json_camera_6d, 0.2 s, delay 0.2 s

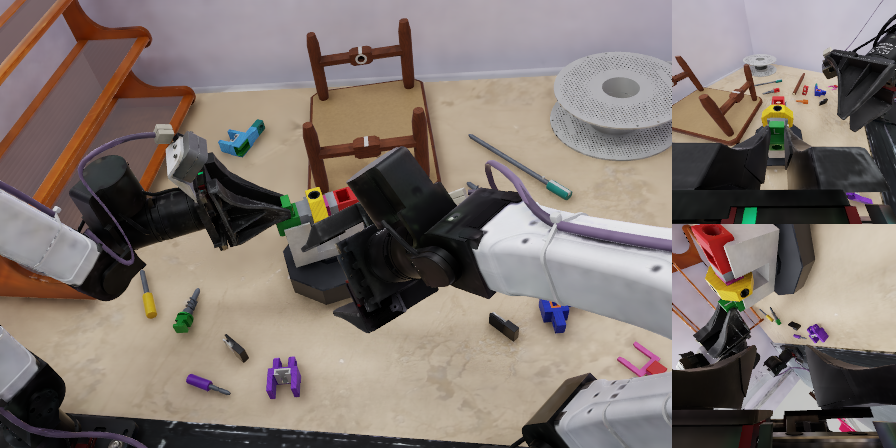R -6 61 718, -36 14 92, 44 90 3, 77. L -75 -26 795, 95 -30 4, 24 69 -68, 22. Camera 701, -16 -67 -73
{"right": {"position": [-0.006, 0.061, 0.718], "rotation": [0.823, -0.419, 0.383, 0.441, 0.897, 0.034], "gripper": 0.077}, "left": {"position": [-0.075, -0.026, 0.795], "rotation": [-0.176, -0.663, -0.727, 0.241, 0.688, -0.685], "gripper": 0.022}}

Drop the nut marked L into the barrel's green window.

{"right": {"position": [-0.006, 0.061, 0.718], "rotation": [0.823, -0.419, 0.383, 0.441, 0.897, 0.034], "gripper": 0.076}, "left": {"position": [-0.075, -0.023, 0.797], "rotation": [-0.167, -0.671, -0.722, 0.238, 0.684, -0.690], "gripper": 0.039}}
